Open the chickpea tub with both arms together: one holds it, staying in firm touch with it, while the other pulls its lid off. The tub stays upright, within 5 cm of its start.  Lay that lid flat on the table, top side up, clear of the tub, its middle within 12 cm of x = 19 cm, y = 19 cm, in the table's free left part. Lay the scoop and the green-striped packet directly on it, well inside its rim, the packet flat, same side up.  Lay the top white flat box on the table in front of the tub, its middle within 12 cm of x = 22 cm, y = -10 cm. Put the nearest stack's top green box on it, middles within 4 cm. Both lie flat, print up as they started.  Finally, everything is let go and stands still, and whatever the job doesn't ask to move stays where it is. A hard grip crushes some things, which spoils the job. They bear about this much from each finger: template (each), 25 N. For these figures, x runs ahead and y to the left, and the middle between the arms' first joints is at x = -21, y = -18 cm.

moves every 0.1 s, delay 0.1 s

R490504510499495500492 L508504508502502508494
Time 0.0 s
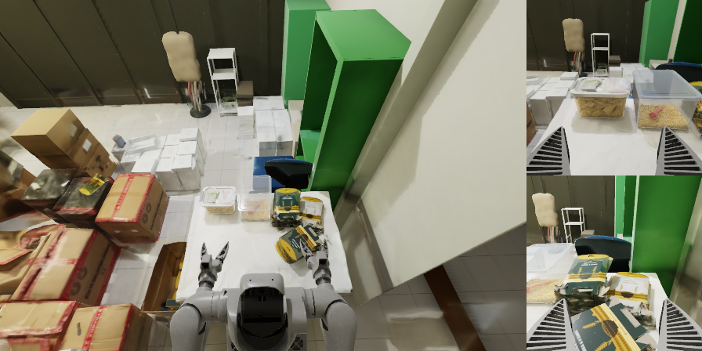C551 R561783369506540592600498494118e541734209 L428787367502539592600498499119e429730205

R480507520498490499492 L517508515504503515494
R475507526499488499486 L523507520505505518489
R474505527499488500491 L523506521505505518493
R475507527498488500495 L522507522505505518490
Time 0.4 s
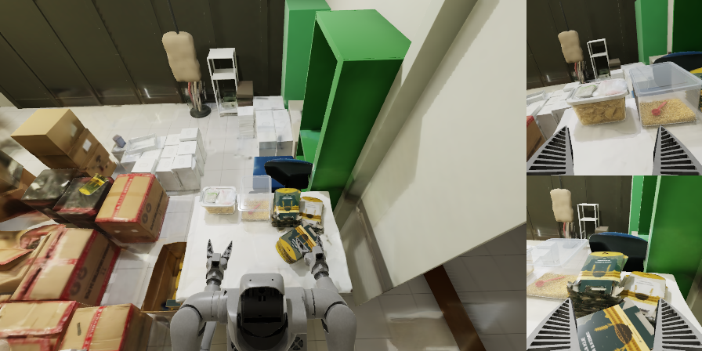C551 R554787376495542591600498507104e547744214 L434790373498536593598519495108e426738210

R475507527499488499500 L522508521505505518493
R475507527499488499491 L521509521505505518489
R476507527499488499491 L521509521505504519493
R477506528499488499486 L521509521504504519490
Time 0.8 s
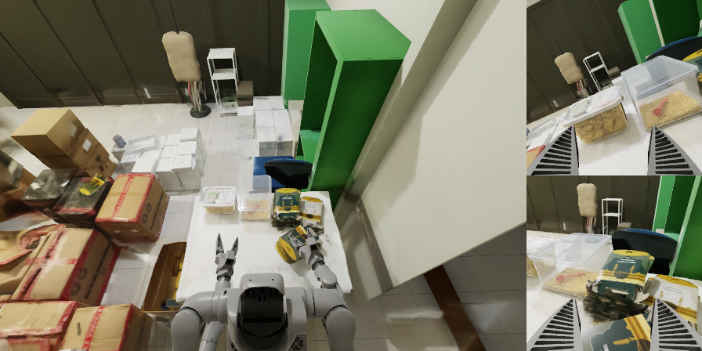C551 R543790386480545587597498523094e557759227 L442793381496529596589544491093e422750219

R477506528498488499491 L521509521504504518494
R476506528498488498495 L520508521505504518490
R476506528499488499500 L521509521505504519493
R474506527499488499491 L521509522505504519489
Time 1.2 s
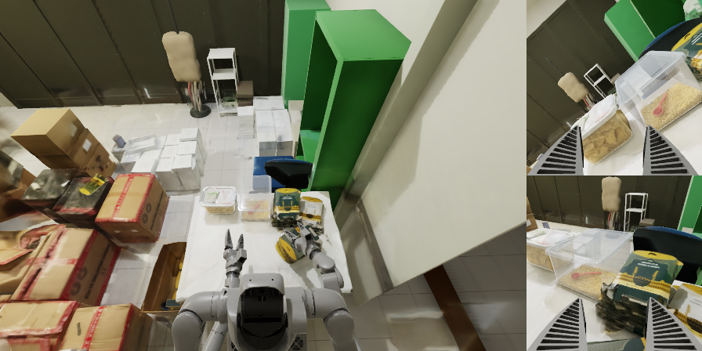C551 R532794397465548580591498541082e567771247 L452796389494522597572569489078e422761231

R475507526498488499491 L520509522505504518493
R476507526499489499495 L520508521504504518490
R478508527499490499500 L520508521504504519493
R477509527499490499500 L520508522505504519490
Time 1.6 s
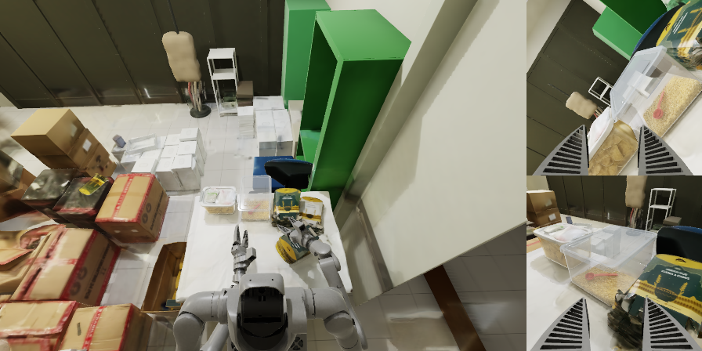C551 R523798405455550574585498553073e572775263 L460800396495516599554584489066e423768241

R477508528499491499500 L520508522505504519493
R479510527500494500491 L520508521505504519490
R480512527501496500491 L520508521505504518493
R481515525 L521508524505504518500
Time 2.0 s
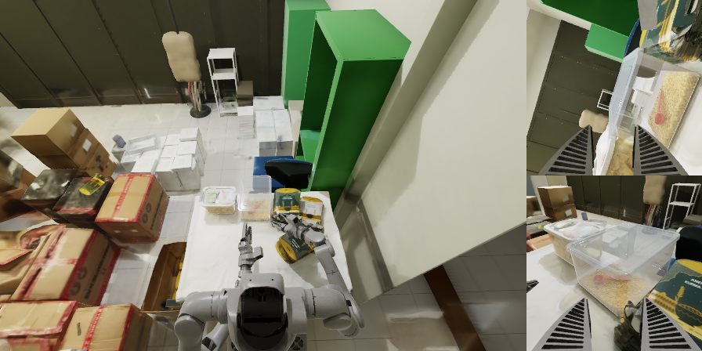C551 R513804414448552567579499562066e574777278 L469803404498509600529595492052e424774253

R483514524500499500500 L520507525505504517500
R489508517 L513503518503502511500
R494504513 L508501517502501506490
R494505510 L507501518501500503490
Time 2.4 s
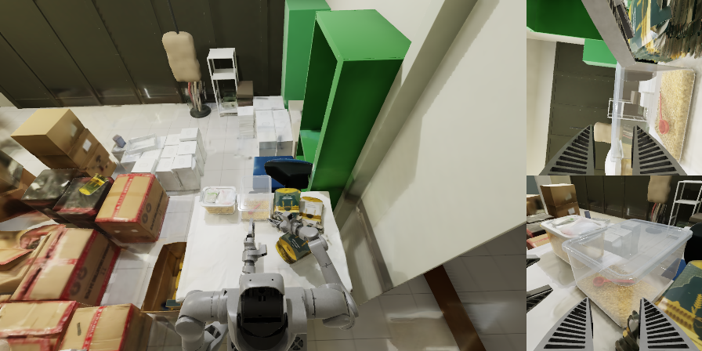C551 R506809421446552566577499563063e571778285 L476806412501505600509599495045e426778264

R494505509 L506501517501500502495
R495504508 L506500514501501502500
R496503507 L505500511
R497502505 L506499509
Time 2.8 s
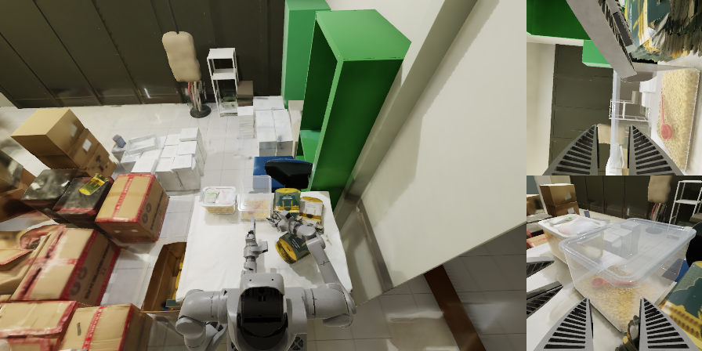C551 R505811424446552566577499563063e569778287 L477807417501504600506600496039e428779269

R498502504 L506499507501501501500
R498502504 L506499507
R498502504 L506499506
R498501504 L506498506500501501500
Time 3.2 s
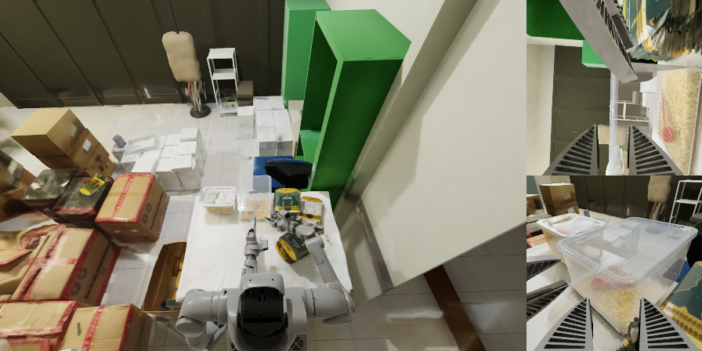C551 R504812425446552566577499563063e568778288 L478808420501504600505600496039e429779272

R498501504 L506499506
R498501503 L505498504
R499500502 L504499501
L503499500
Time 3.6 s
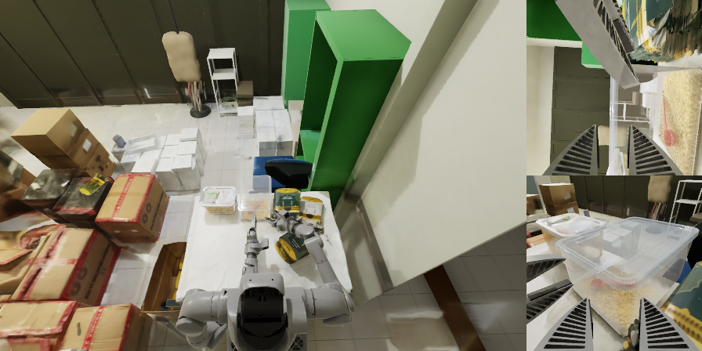C551 R503813425446552566577499563063e568778288 L479808422502504600505600496039e429779273

L502499500
L503498500
L503498500
L502499500
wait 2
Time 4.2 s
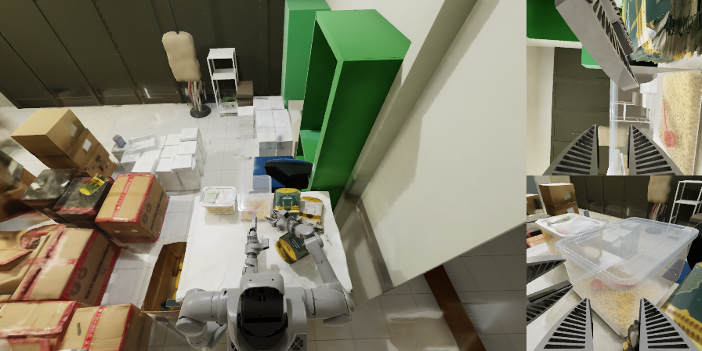C551 R503813426446552567577499563063e568778289 L479808422502504600504600496039e430779274

R500501502 L504500507501499500500
R499502503500499500500 L507500513501498500500
R499502504 L506499516
R499502503 L503499516500498500500
R499501502 L501500510
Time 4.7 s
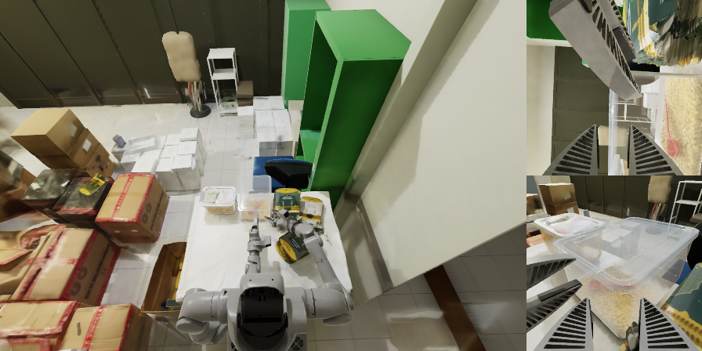C551 R503813427446552566577499563063e568778290 L482808426501503600505600497039e433780278

R499501502 L500500507
R498501502500499500500 L498501507
R498502502 L498501505500499501461
R498502503 L497501502500499501461
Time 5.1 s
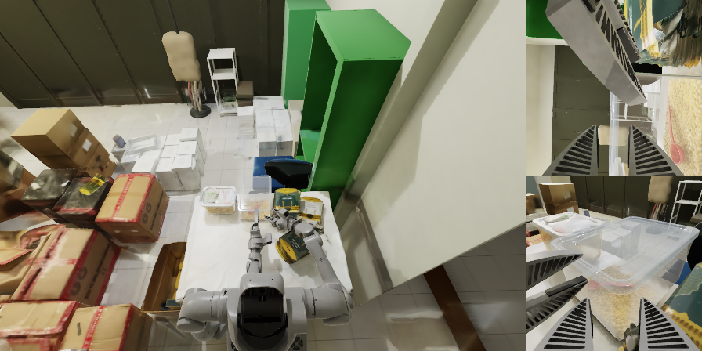C551 R503814428446552566577499564063e568778291 L483808429500503600504600497029e434780281

R498502503500498500500 L497501500500499500481
R498502503 L497500500500499500491
R500502504 L497501500500499500491
R499502503 L497501500500499500491
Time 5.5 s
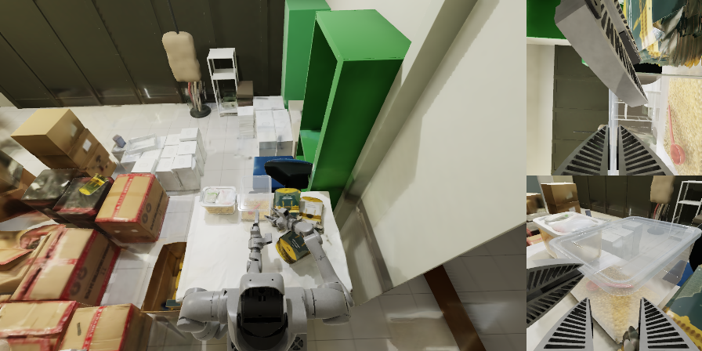C551 R502815430445552566576499565063e568778293 L483808429500503600504600497010e435780281

R498501503 L497501498
R498501503 L498500496
R499501502 L498500496
L499501497
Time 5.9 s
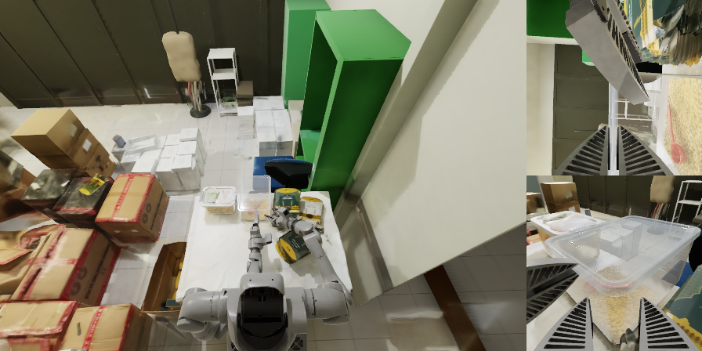C551 R502816432445552566576498565063e567778294 L482808429499503600504600497010e435780281

R498500499 L500501498
R498500498 L500501498
R499500498 L500501498
L500501498
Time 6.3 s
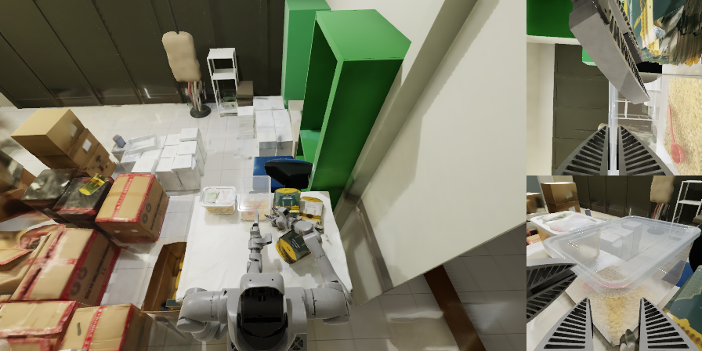C551 R502816431445552565576498565063e567778294 L482808429499503600504600497010e435780281

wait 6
R499500502500499500495
R497500504500499500495
R496500506500500500495
R495499505500500500495
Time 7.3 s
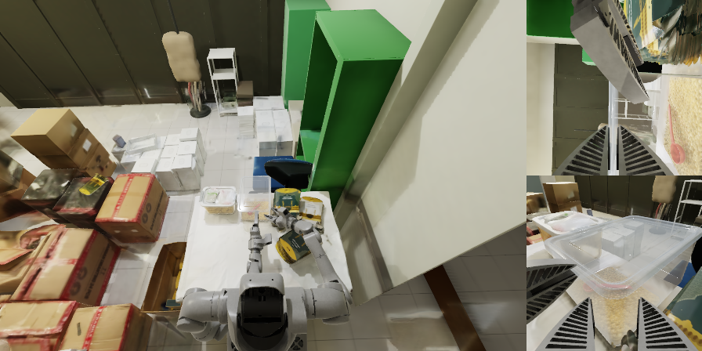C551 R501816432444552565575499566058e567778295 L482808428499503600504600497010e435780280

R497499504500500500495
R500500503500501500495
R500501501500501500495
R500501501500500500495
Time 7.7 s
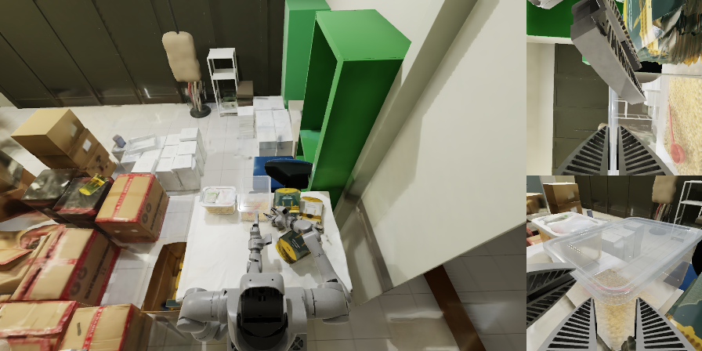C551 R500815433444552565575499566052e566777296 L482808428499503600504600497010e435780280

R499501500500500500495
R499500500500500500495
R500501500500500500495 L500496501
R500503500500500500508 L500492501501500500491
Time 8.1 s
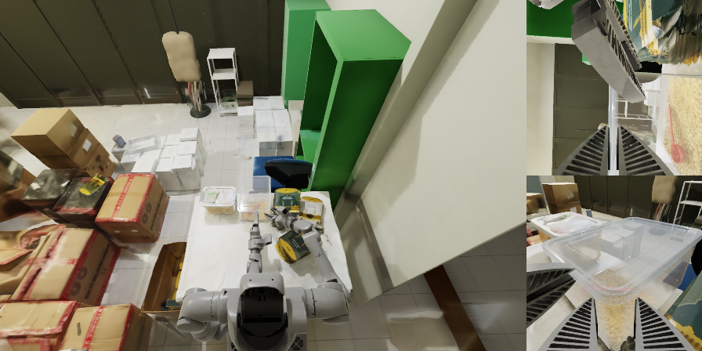C551 R500815433444552565576499566050e566778296 L482808428499503600504600497010e435780280

R501503501 L500489501503500500491
R501504500 L501486501504500500491
R502504500 L501485501503500500491
R502503501500500500508 L501486502503500500491
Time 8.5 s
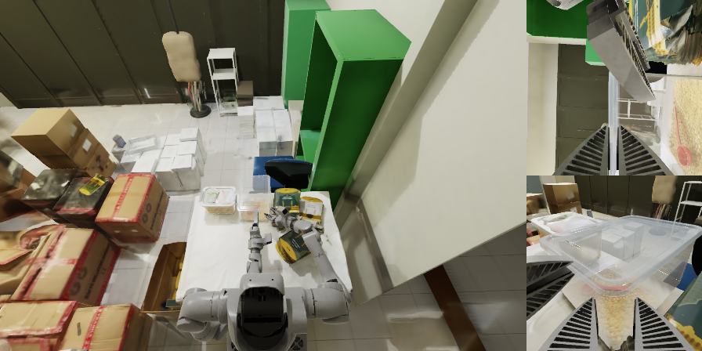C551 R500816433444551565575499566049e566778296 L482804428499501600504600499010e435780280

R502503500 L499487501
R502503500 L499487501
R501502500 L499486501
R501502500500500500508 L498485501
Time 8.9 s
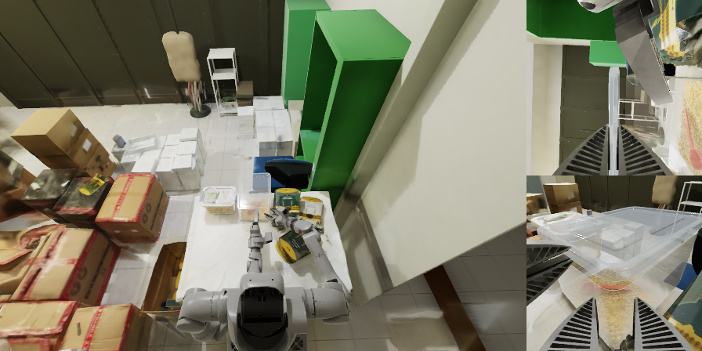C551 R501816433444551565575498566048e566778296 L482800429499499600505600501010e434780280

L498485501
L498486501
R501501500500501500508 L499489501
L499493501
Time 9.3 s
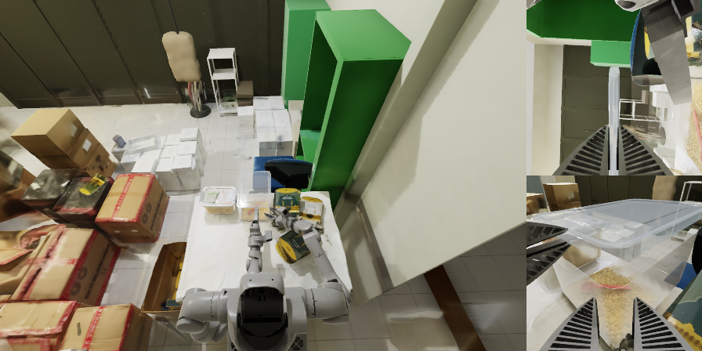C551 R501817433444552565575499566046e567778296 L482795429499499600505600501010e433780279

L499494500
R500498501500500500508 L498493500
R500498501 L498492500
L498492500
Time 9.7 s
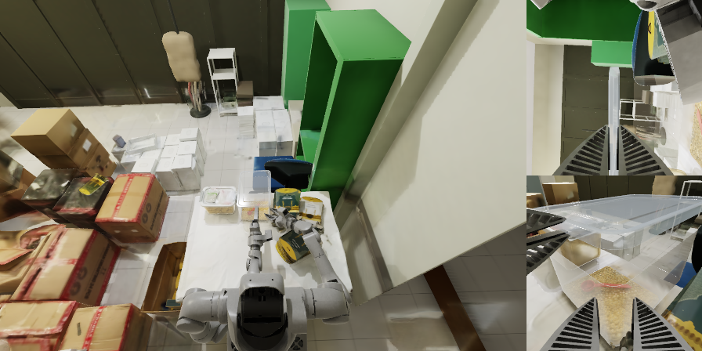C551 R501817433444552565576499566044e566778296 L482793429499499600505600501010e433780279

R500498501500500500508 L499492500
L499494500
L499496500
L498498500
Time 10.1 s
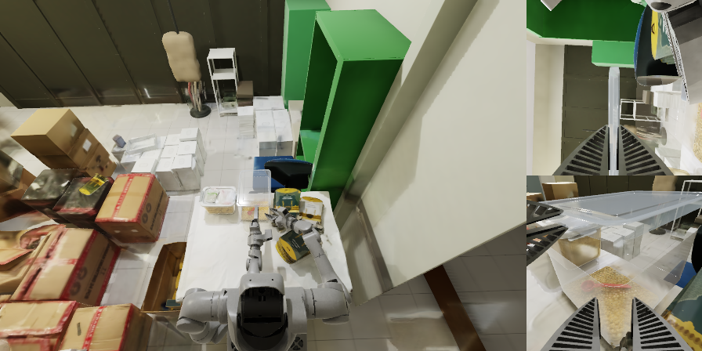C551 R501817433444552565576499566043e567778295 L482791429499499600505600501010e432780277

L498498501
L498498501
L499498501
L499498501
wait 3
R506496494500500500490 L488499491
R512491488 L476499482
R516492483 L470502476500499501491
R516495482500499498500 L473505474
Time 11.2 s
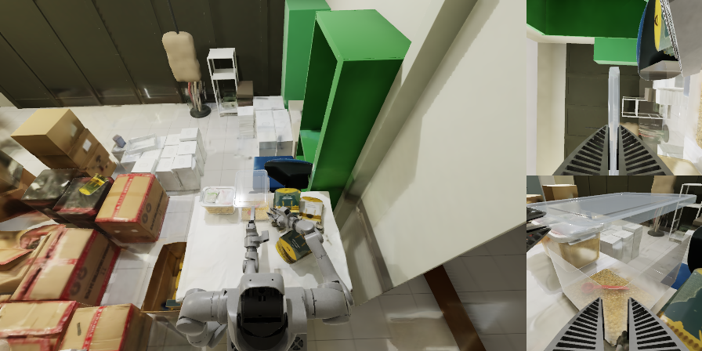C551 R504813431444551566576498565032e569777294 L476789425498497600503600503010e428779273

R516496483501499496500 L473505473499499500491
R516495484501500496500 L473506473
R516496486502500495500 L473507473498500500491
R516497487502499493500 L474508473
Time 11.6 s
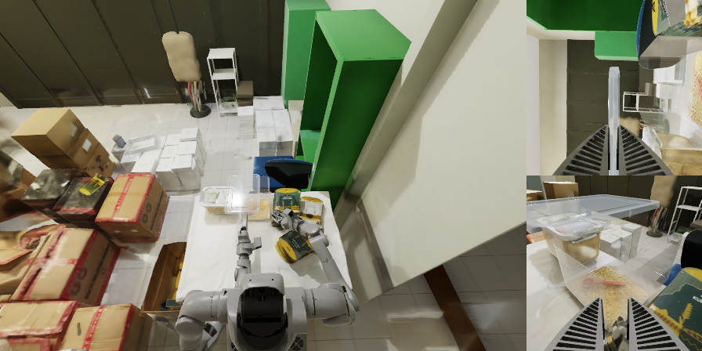C551 R510809426446551567575493566032e574777289 L464789415496497600503600503010e421776263

R518497489503499493500 L475508473
R517497492503499493500 L475509472499501501491
R514499492503499492500 L476510472
R513498494504499492500 L476511472498501500491
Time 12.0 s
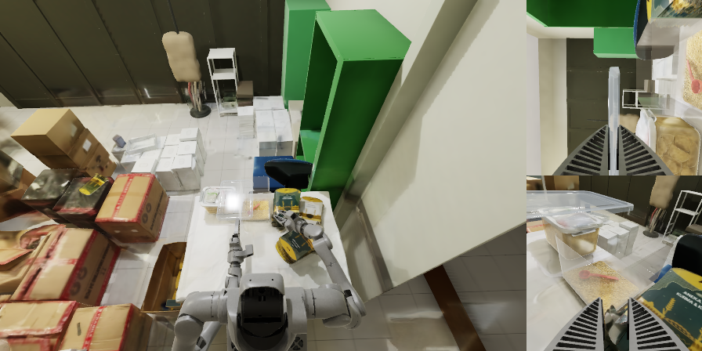C551 R516806422450553569572482567032e579775285 L452791403496498600501600503010e411769252

R515499495504499492500 L476511472
R515498496504499492500 L477510471498501500491
R515497496504499492500 L477510471
R516497497503499492500 L476510471498500500491
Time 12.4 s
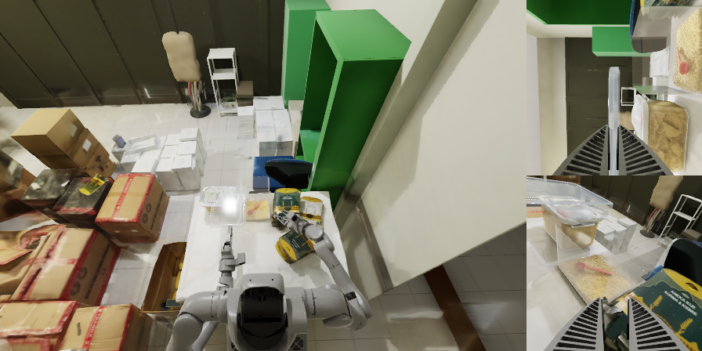C551 R520805421454554571569472566032e584773282 L443793394496499600500600501010e405763245

R516498498503498492500 L476511472
R516498498503498492500 L476510472498501499491
R516500497503497493500 L476510472497501500491
R516500498502496493500 L477510471
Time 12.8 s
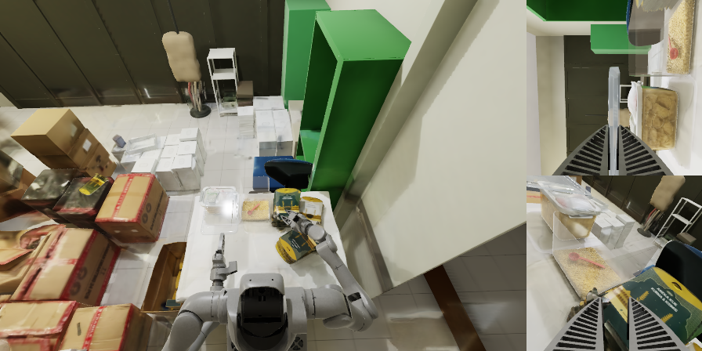C551 R527802421458555572564461566032e589770282 L431796383496500600499600500010e398753237

R517502499501496492500 L477510471
R519502501501496492500 L476511471
R520500503502495493500 L475512471
R520500504502495493500 L475512471497501500491
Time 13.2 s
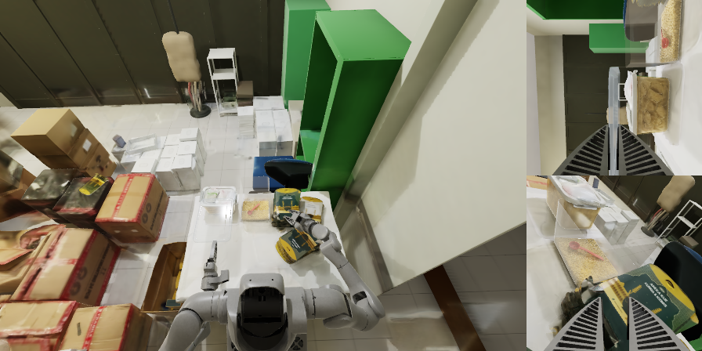C551 R532802421459557571556455569032e594767282 L422798374496500600499600500010e394745232

R520502503501495492500 L477516472496500500491
R520502503501495492500 L479521473496500499491
R520500505501495493500 L479522474496500499491
R520501505501495493486 L484528478495500500491
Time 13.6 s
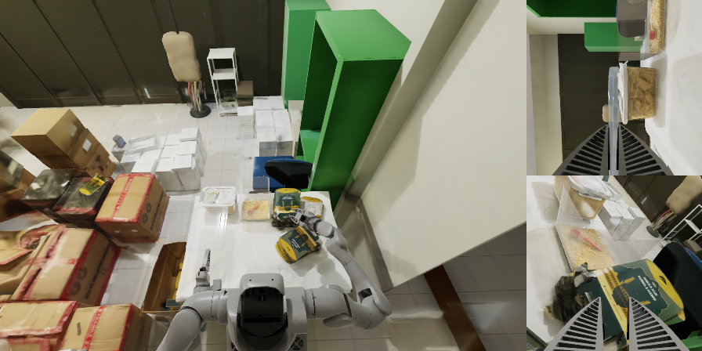C551 R539802422459560569547449572032e600762284 L413803363496504600499600496010e392739230

R521501506501495493486 L490534482494500500491
R520501505500495493493 L493535485494500499491
R523501507500494492492 L495534489494500498491e506507499
R525501509501493491492 L496536491493500499491e507509499
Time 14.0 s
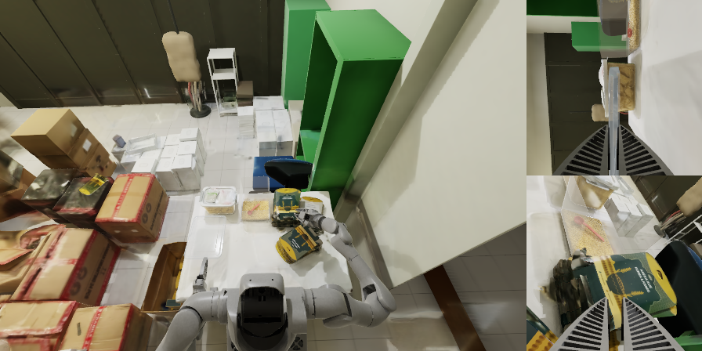C551 R547802424460563566535444575013e604758288 L409818356497513599499599487010e391739230

R519502507501495493500 L497524495496500499491
R519505506500495493500 L499519499496500499491
R523507508500493491500 L502522500495500499491
R525510518501493491500 L501523500493500499491
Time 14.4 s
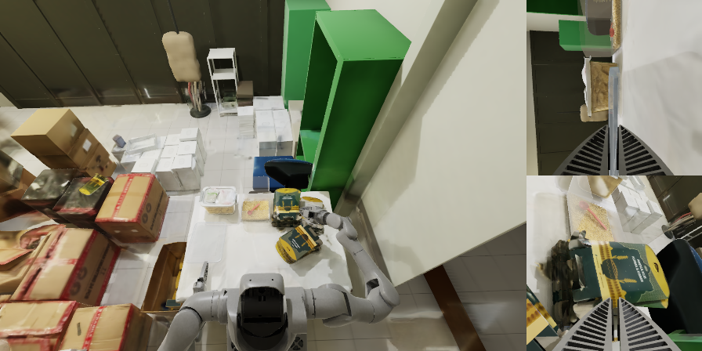C551 R553803426461566564524440577006e607754292 L408826355497519598498598481010e393741230

R522513524501494493500 L500521500493500499491
R518512527501497495494 L499516500493499499491
R513509525501498497494 L498513500493499500491
R508508520 L498510499494499500491
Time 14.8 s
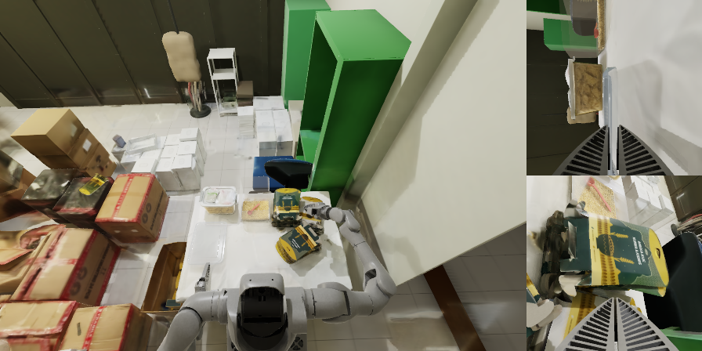C551 R560809435463569562513438578000e606753300 L409834355497528596499596472010e392741231

R505505511 L497506498497499499491
R502506508 L497505498497499499491
R501509508 L497506498497499500491
R501508508 L498506498497500500491
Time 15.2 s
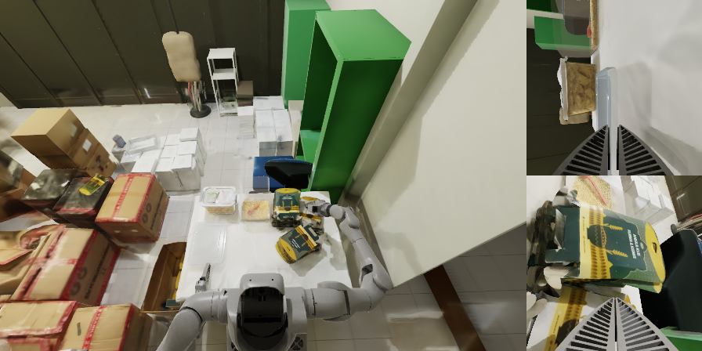C551 R562812440463569562513438577000e603754305 L409836356497532595499595468010e391740231

R501507507 L497506497497500499491
R501507505 L498505498
R501506504 L499505498497499499491
R501506504 L499505498
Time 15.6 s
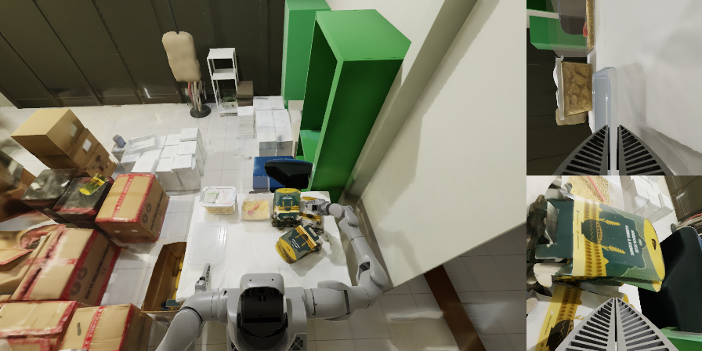C551 R562813443462569562513438577000e601755308 L409837356497535594499594465010e391739231

R501507503 L498503498
R501507503 L497504498498499500491
R500506502 L497504498
R500504500 L497503498
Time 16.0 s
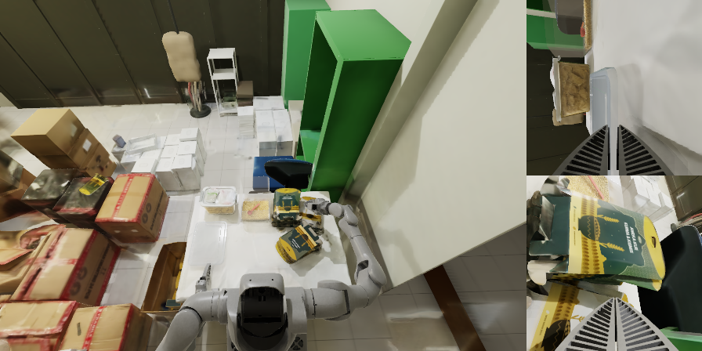C551 R563814444462569562513438577000e600755310 L409838356497536593499593464010e391739231

R500503499 L497503497
R501503499 L497503497
R501503499 L498502498
R500504498 L498501499
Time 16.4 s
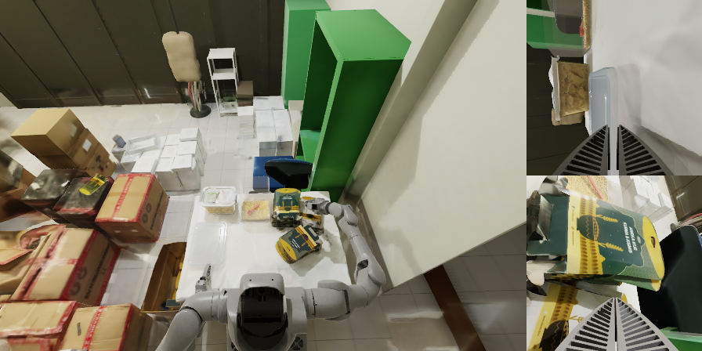C551 R563814445462569562513438577000e600756310 L409838355497536593499593464010e391739231

R500503498
R500502499
R500502499
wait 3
R497506504 L500501500494500500514
R493511509 L500501500488500500511
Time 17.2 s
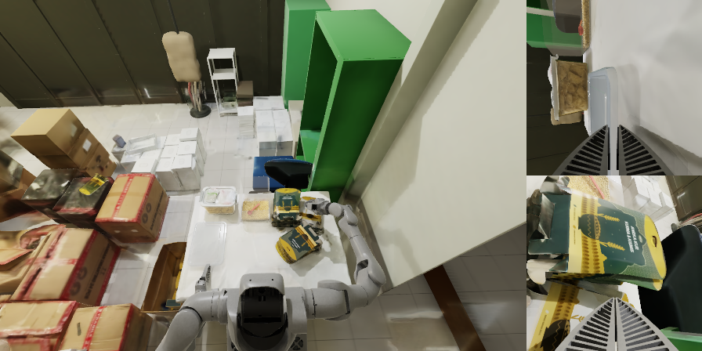C551 R563816444463570561512438578000e600756310 L408839355496539592499592461010e390738231

R490510514 L502498499492501500509
R490508516 L504497499
R491508515 L502499493498500499500
R491507515 L502498487496500499500
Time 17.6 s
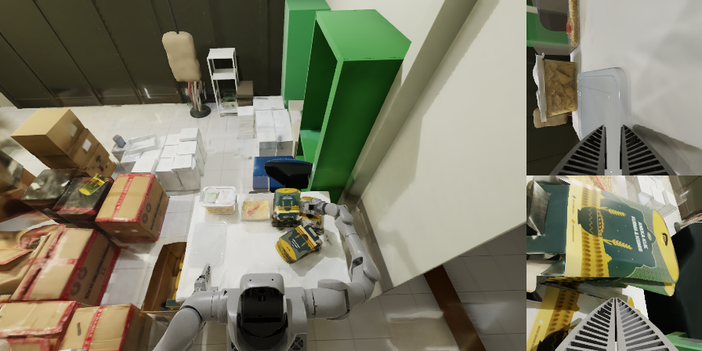C551 R559822448463570561512439578000e595758314 L408839354497547588499588453019e388733230

R490507515 L502492484496500499500
R490508516 L502487484496499498500
R492505513 L502484490498499498500
R495501510 L502484496500499498500
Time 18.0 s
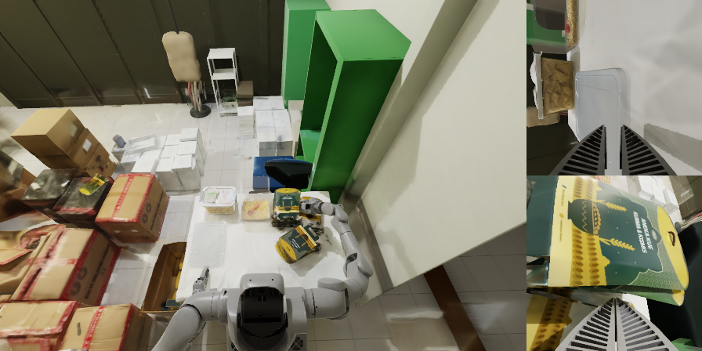C551 R556827453463570561512439578000e590759319 L408835349497552586502586448019e387727227

R497499507 L502486500501499498500
R498500506 L502488500
R498499505 L501490500501500498500
R498499505 L501492500
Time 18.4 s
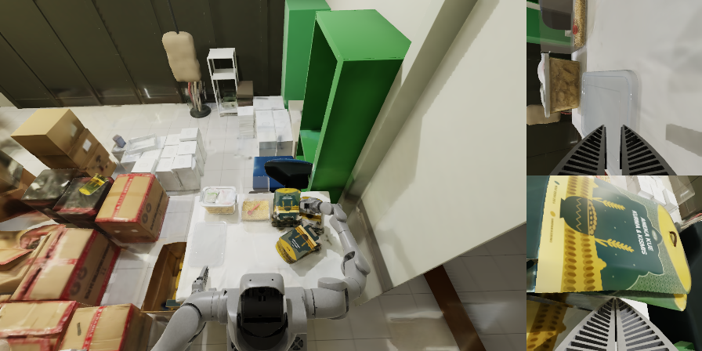C551 R555828454463570561512438578000e589759321 L408830349497551586504586449019e386723226

R498499504 L503493501501500498500
R498499504 L504493501
R499498504 L504493501
R499498504 L503493501501500499500
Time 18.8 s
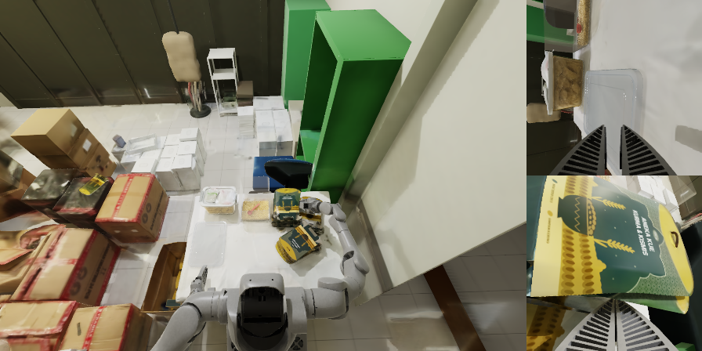C551 R554829455463570561512438578000e588759321 L407828349497551586505586450019e386721225

R499498504 L502495501
R499498503 L502497501
R500497503 L503498501
R500497503 L503498501
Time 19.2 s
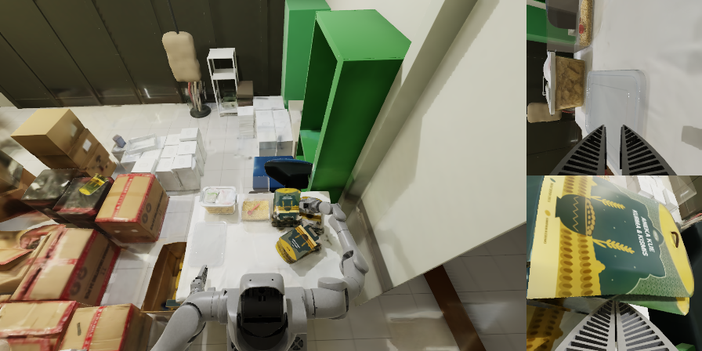C551 R554829455463570561512438578000e587759322 L408827349497550586506586450019e386720225

R500497502 L502498500
R500497502 L502499500
R500498502 L502499500
R500498501
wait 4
R500505501 L500494513500497495500
R499511501 L499488525499495490500
